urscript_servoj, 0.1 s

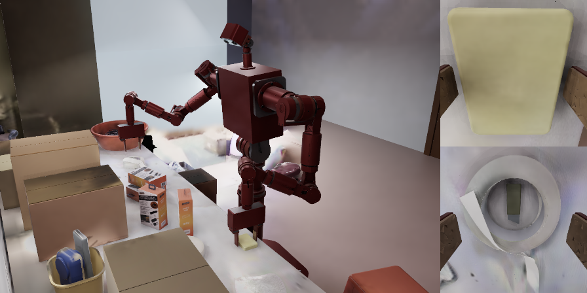R joints 139 -57 -76 -67 14 117 63, 445 -597 100, 1 0 -100, -100 -1 -1, 74. L joints 80 85 -70 -112 -7 114 66, 257 398 19, 0 -1 -100, -100 -2 0, 74. Base. Head 0 60. Camera 926 1548 889, -41 -85 -34, -90 44 0
servoj([2.4180, -1.0036, -1.3249, -1.1716, 0.2491, 2.0388, 1.1010]) # right
rq_move(0) # right
servoj([1.4043, 1.4841, -1.2201, -1.9630, -0.1210, 1.9901, 1.1585]) # left
rq_move(0) # left
set_base([0.000, 0.000, 0.0000])
set_head([-0.0005, 1.0465])

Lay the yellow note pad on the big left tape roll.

rq_move(1) # right
servoj([1.4089, 1.4986, -1.2351, -1.9532, -0.0976, 1.9856, 1.1821]) # left
rq_move(90) # left
set_base([0.000, 0.000, 0.0002])
set_head([-0.0004, 1.0444])
